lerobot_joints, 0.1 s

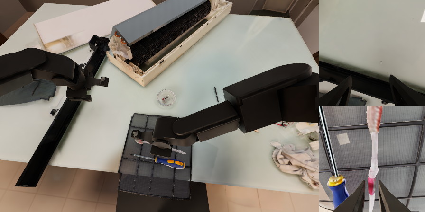R joints -56 12 115 -102 -57 -25 69, 352 14 33, 0 1 -100, 98 -19 0, 21. L joints 53 -53 -73 87 34 -45 -55, 544 305 116, 22 1 -98, -97 -5 -22, 60. Torso joints 20. Base. Camera 216 27 582, 50 0 -87, 0 -100 0
{"right_j1.pos": -55.8, "right_j2.pos": 12.3, "right_j3.pos": 114.7, "right_j4.pos": -102.5, "right_j5.pos": -56.9, "right_j6.pos": -24.7, "right_j7.pos": 68.7, "right_grip.pos": 21, "left_j1.pos": 52.9, "left_j2.pos": -53.1, "left_j3.pos": -72.7, "left_j4.pos": 87.5, "left_j5.pos": 34.2, "left_j6.pos": -44.9, "left_j7.pos": -55.0, "left_grip.pos": 60, "t1.pos": 20.0, "forward.pos": 0.0, "left.pos": 0.0, "turn_left.pos": 0.0}

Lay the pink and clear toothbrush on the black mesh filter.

{"right_j1.pos": -55.8, "right_j2.pos": 12.3, "right_j3.pos": 114.6, "right_j4.pos": -102.5, "right_j5.pos": -56.9, "right_j6.pos": -24.7, "right_j7.pos": 68.7, "right_grip.pos": 23, "left_j1.pos": 52.9, "left_j2.pos": -53.1, "left_j3.pos": -72.7, "left_j4.pos": 87.5, "left_j5.pos": 34.2, "left_j6.pos": -44.9, "left_j7.pos": -55.0, "left_grip.pos": 60, "t1.pos": 20.0, "forward.pos": 0.0, "left.pos": 0.0, "turn_left.pos": 0.0}
